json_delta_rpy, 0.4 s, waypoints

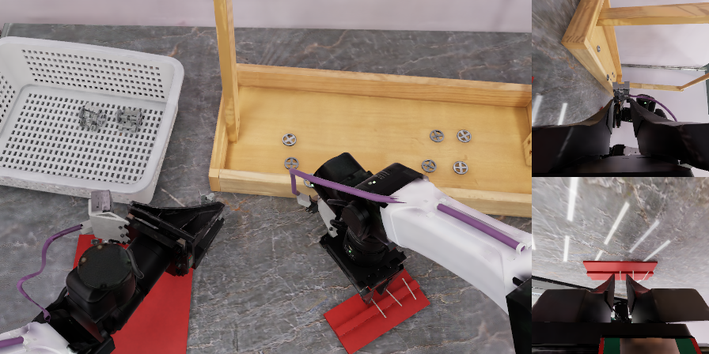R 224 -148 37, 0 -1 -100, 57 -82 1, 21. L 290 84 139, 88 -44 -20, 17 -9 98, 31. Camera -23 -3 841, 47 2 -88, 3 -100 0

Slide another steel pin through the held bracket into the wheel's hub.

{"right": {"position": {"x": -1.3, "y": 0.4, "z": -15.7}, "rotation": {"roll": -0.3, "pitch": 0.4, "yaw": -0.1}}, "left": {"position": {"x": 0.1, "y": 0.1, "z": -0.1}, "rotation": {"roll": 0.0, "pitch": -0.1, "yaw": 0.0}, "grip": 0.00}}
